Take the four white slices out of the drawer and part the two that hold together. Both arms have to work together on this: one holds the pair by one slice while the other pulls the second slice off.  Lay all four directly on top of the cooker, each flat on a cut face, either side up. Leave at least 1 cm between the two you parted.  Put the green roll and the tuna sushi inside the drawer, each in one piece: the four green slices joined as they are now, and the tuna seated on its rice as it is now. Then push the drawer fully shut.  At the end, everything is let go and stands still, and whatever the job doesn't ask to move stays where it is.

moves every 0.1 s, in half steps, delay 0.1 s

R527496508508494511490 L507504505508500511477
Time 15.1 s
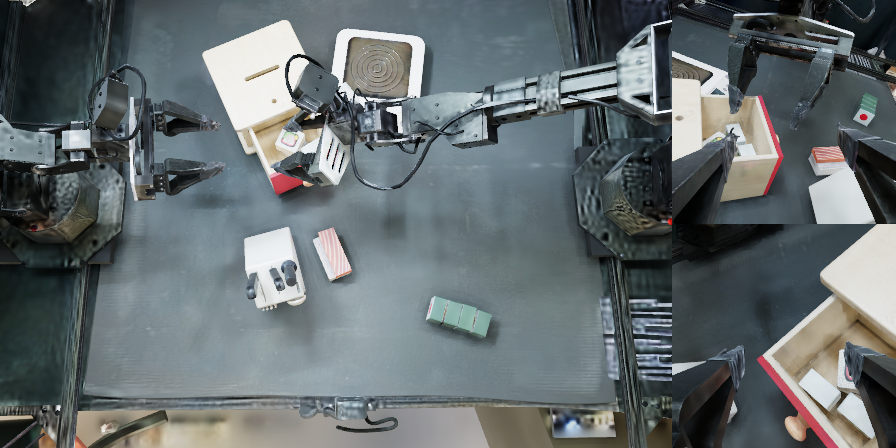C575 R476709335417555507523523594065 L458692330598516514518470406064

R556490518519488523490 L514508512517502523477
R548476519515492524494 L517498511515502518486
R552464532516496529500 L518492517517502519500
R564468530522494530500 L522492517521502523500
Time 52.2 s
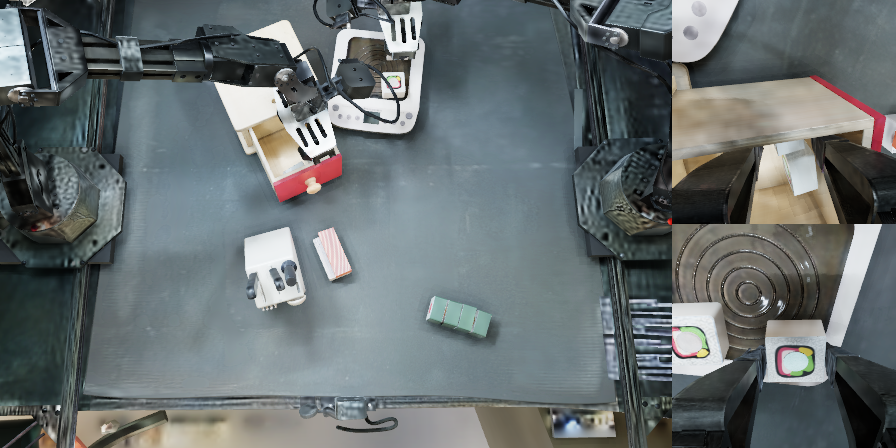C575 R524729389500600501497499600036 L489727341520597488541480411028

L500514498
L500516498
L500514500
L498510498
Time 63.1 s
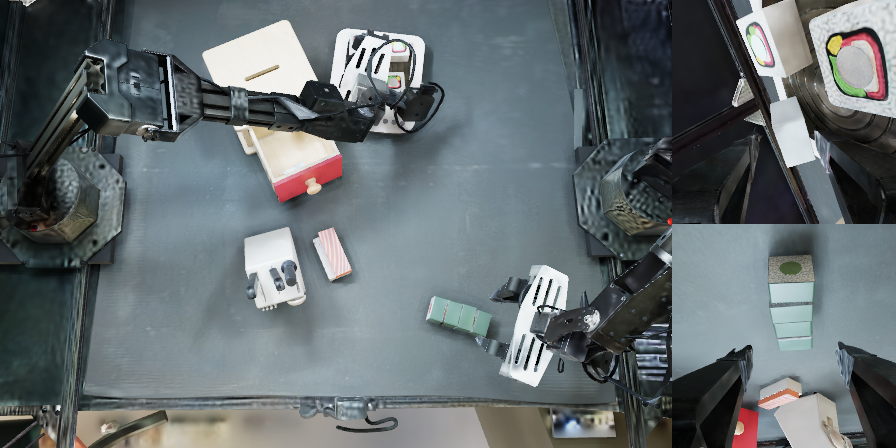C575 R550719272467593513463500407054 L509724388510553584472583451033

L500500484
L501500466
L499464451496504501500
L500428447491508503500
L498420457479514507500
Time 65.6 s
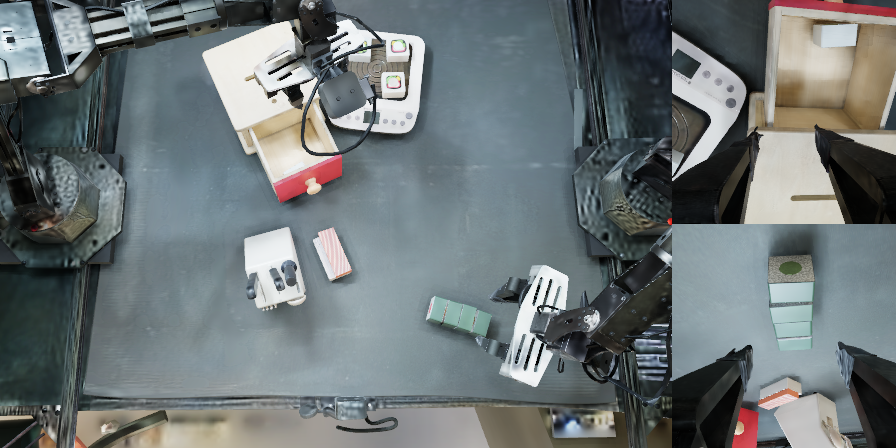C575 R550719271467593513463500407054 L488705352500599484415492448033

L472528470479508505500
L480526473487504504500
L487524476491504503500
L491522478492504501500
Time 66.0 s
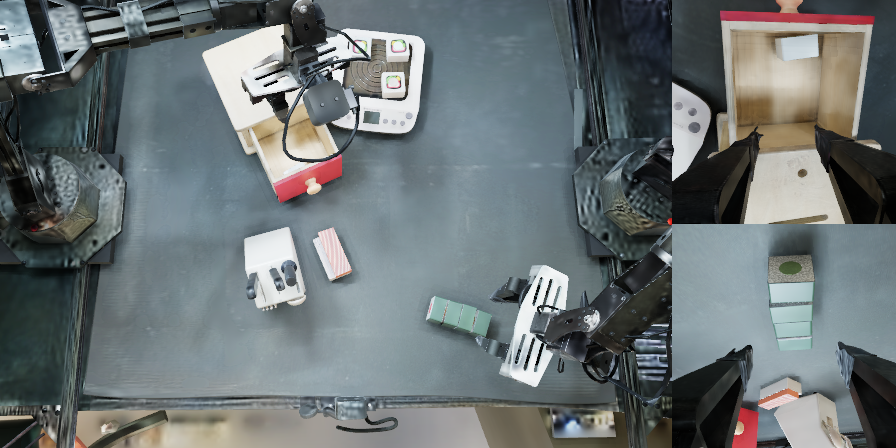C575 R550719271467593513463500407054 L483708347495597475413484453033

L491520478492504501500
L493518479494504501500
L493518479494504501500
L495518477494504501500
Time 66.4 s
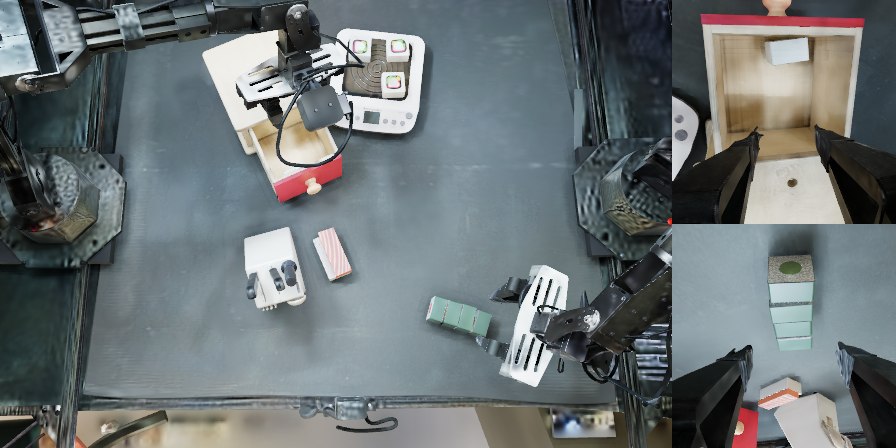C575 R550719271467593513463500407054 L481710346495596473413483454033

L497518479494504501500
L500516484494504501500
L502512486494504501500
L502512488
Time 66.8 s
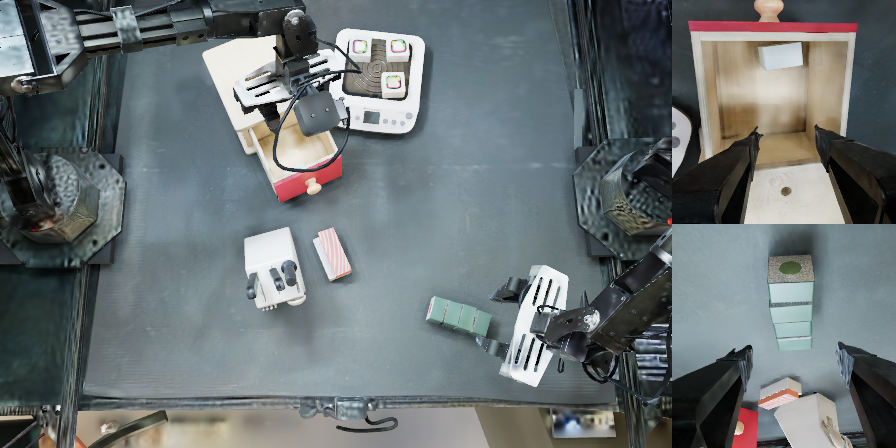C575 R550719271467593513463500407054 L480711344495596472413482455033

L502512488
L503512490
L501510492
L501510494
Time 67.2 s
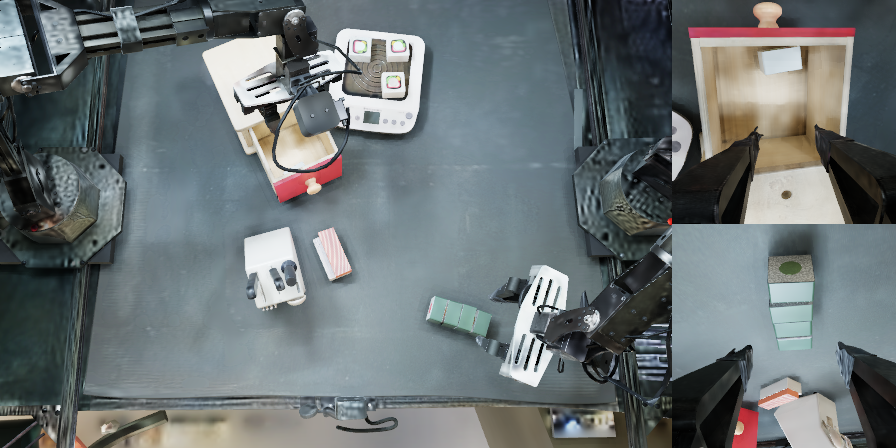C575 R550719271467593513463500407054 L480711344495596471412482456033

L499512496
L500510498
L500506500
hold
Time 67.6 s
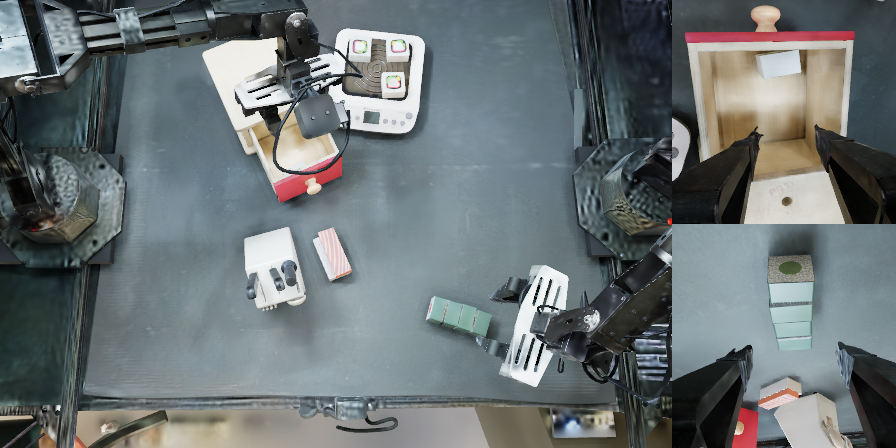C575 R550719271467593513463500407054 L480712343494595470412481456033

hold
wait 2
L504512486502500498509
L506524471504500501509
L508532461506502501505
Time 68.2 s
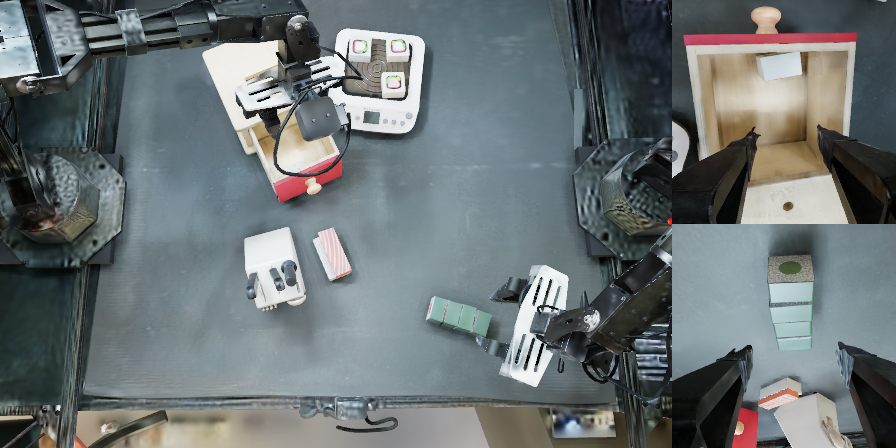C575 R550719271467593513463500407054 L481714341494596471412481456041

L508534463506502503500
L504524474
L503522482
L502522484504498503500
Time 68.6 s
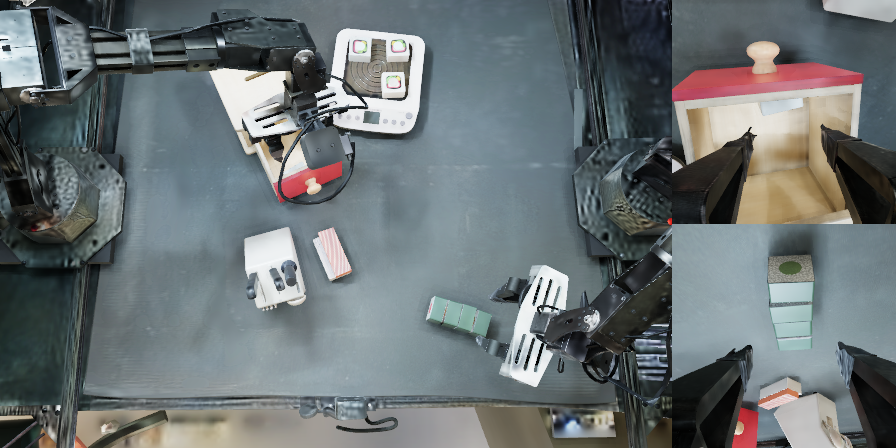C575 R550719271467593513463500407054 L482718336493596473411482458042

L502522484
L500518486
L499518494
L498518500
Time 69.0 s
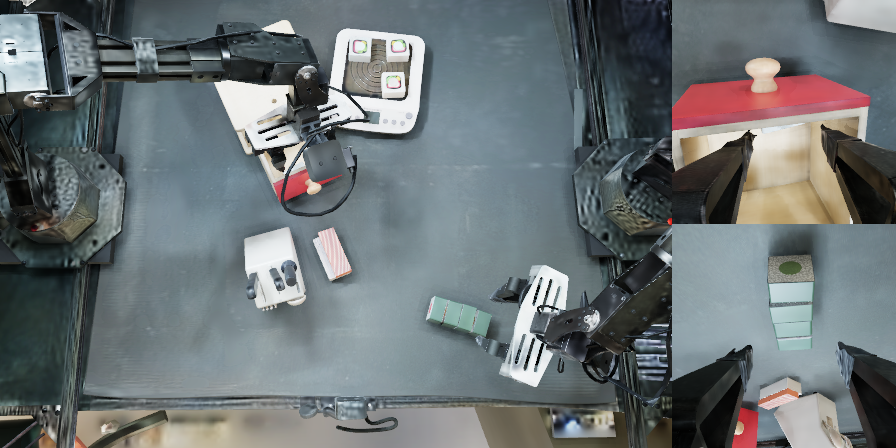C575 R550719271467593513463500407054 L482721333492596474411482458042

L498518502
L498518502
L498516502
L498510502
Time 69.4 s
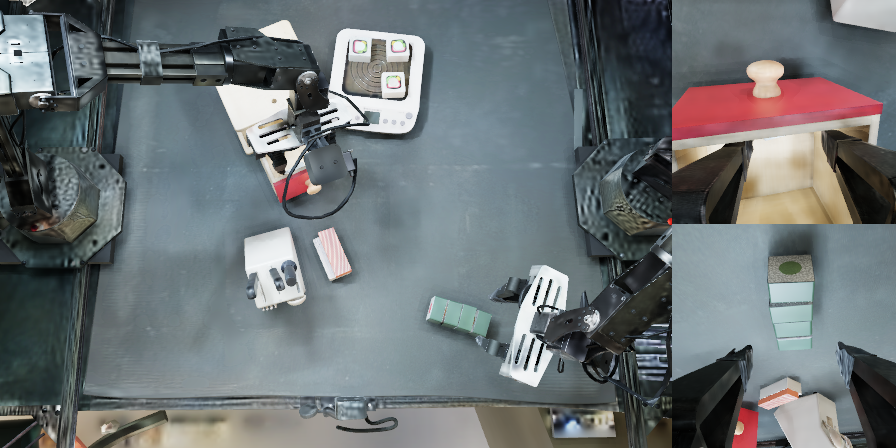C575 R550719271467593513463500407054 L482724333492596474412482457042

L498506502
hold
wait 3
L500506502
L500514502
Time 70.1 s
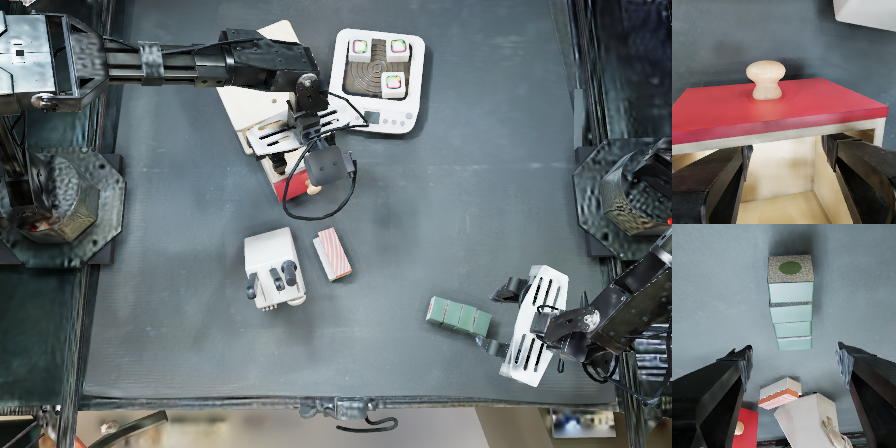C575 R550719271467593513463500407054 L482725333492596474412481457042

L500518502
L500516502
L500512500
L500512500
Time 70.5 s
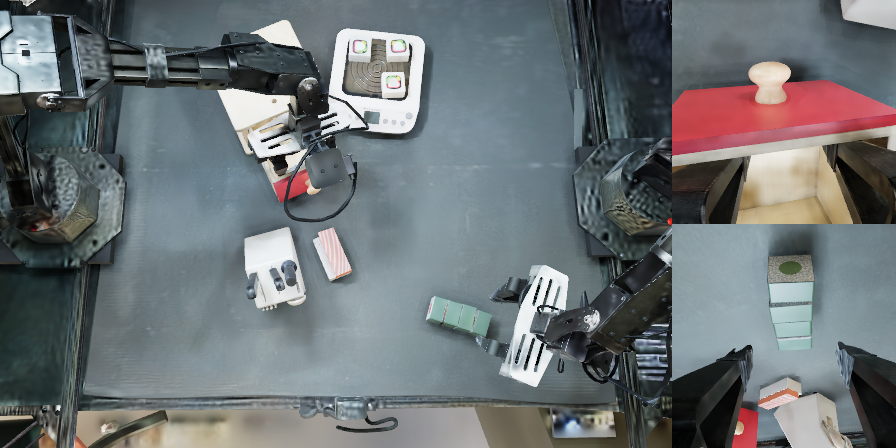C575 R550719271467593513463500407054 L482728333492596475412481456042

L500514500
L500510500
L500508502
L500504502
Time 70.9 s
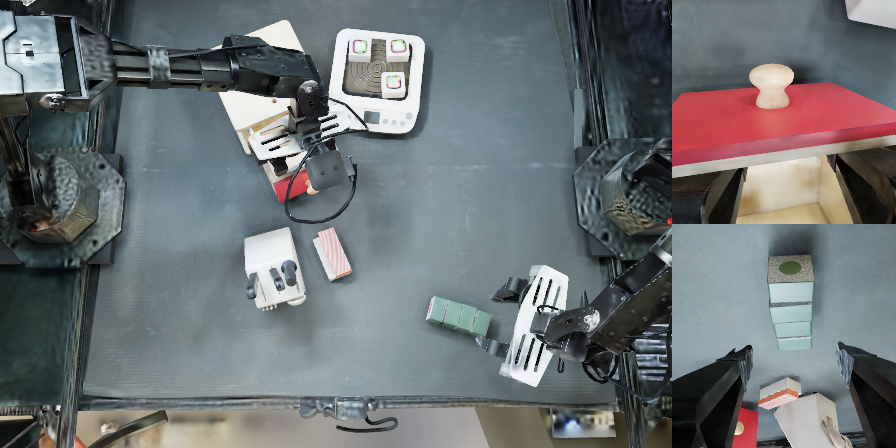C575 R550719271467593513463500407054 L482730333492596474412481456042

hold
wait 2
L500502502502500500495
L500500502502500500495
L500500500502500500490
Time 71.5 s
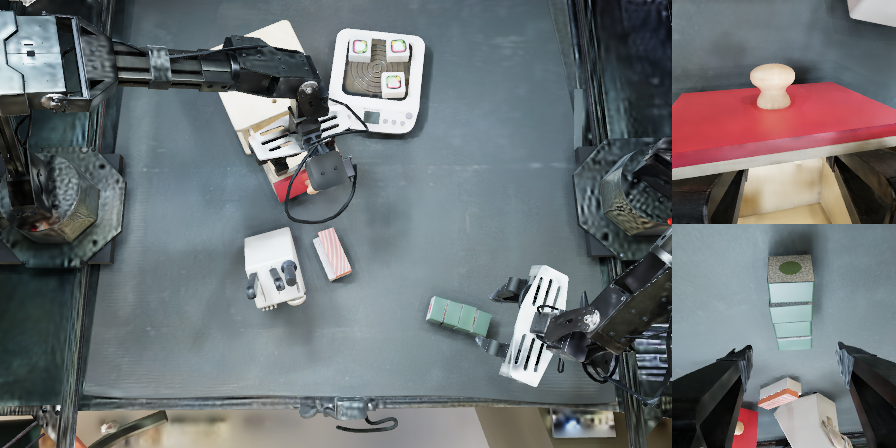C575 R550719271467593513463500407054 L482730333492596475412481456040

L498500500500500500490
L498500498500500500495
L500500498500500500495
R483522508497496493500 L500488502500500500495
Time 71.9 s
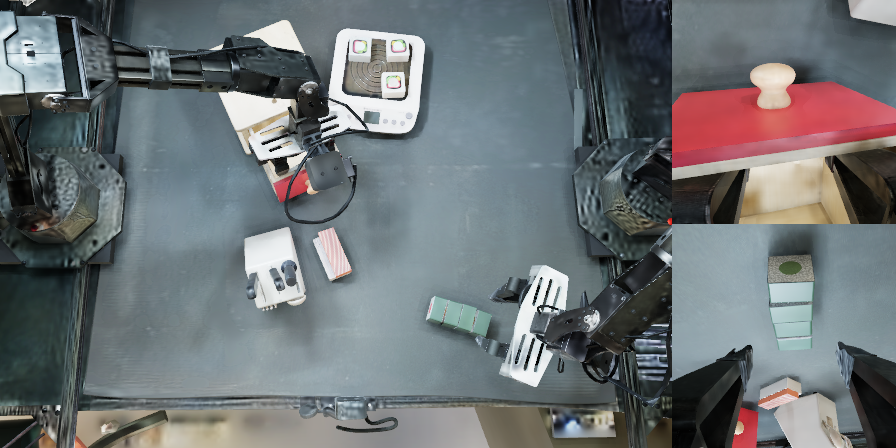C575 R550719271467593513463500407054 L482730333492596475412482456039

R466546513494494487500 L501478506500498500505
R465544517496498489500 L503476507
R473540518497500491500 L507448509
R482538510497498493500 L511420508
